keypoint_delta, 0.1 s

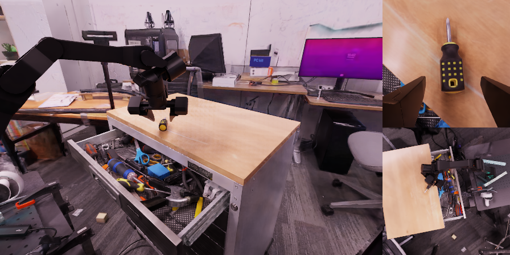R -104 245 613, 2 85 53, 100 0 -4, 56. Camera 292, 0 41 91, 100 1 0

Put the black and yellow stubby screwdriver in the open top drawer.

R500524512507500500498500499
